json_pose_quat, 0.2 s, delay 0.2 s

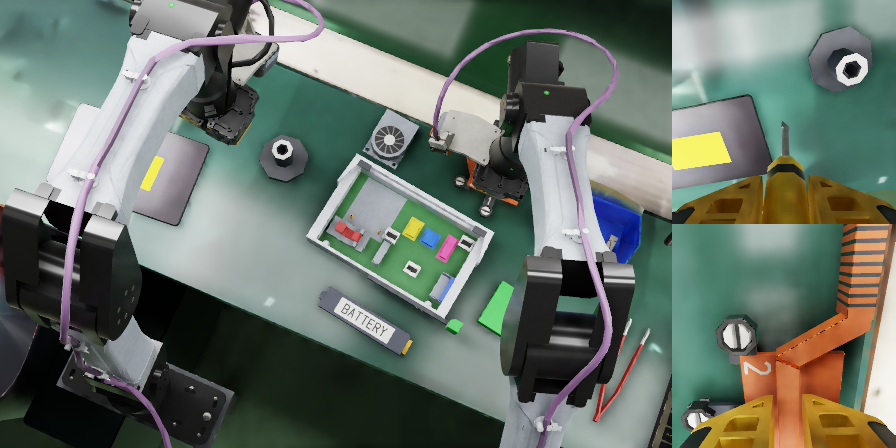R 432 -73 22, -1 8 -100, 100 0 -1, 10. L 323 257 145, 0 0 -100, -14 -99 0, 19. Camera 57 -7 1064, 22 9 -97, 39 -92 0
{"right": {"position": [0.432, -0.073, 0.022], "rotation": [0.034, -0.707, -0.706, -0.024], "gripper": 0.010}, "left": {"position": [0.323, 0.257, 0.145], "rotation": [0.002, 0.997, -0.071, 0.000], "gripper": 0.019}}

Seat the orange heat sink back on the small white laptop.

{"right": {"position": [0.433, -0.073, 0.037], "rotation": [0.033, -0.707, -0.706, -0.028], "gripper": 0.003}, "left": {"rotation": [0.003, 0.997, -0.072, 0.000], "gripper": 0.005}}
